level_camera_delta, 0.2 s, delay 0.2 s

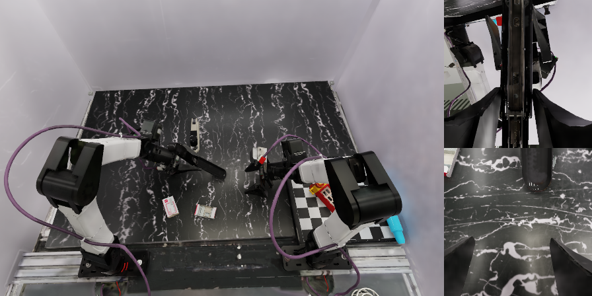R 70 791 382, -92 38 6, 7 1 100, 78. L -95 724 411, 88 47 -7, 19 -21 96, 34. Camera 835, -2 84 55, 100 2 0

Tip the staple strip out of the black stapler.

R500500500500500500501 L499498501528514497466
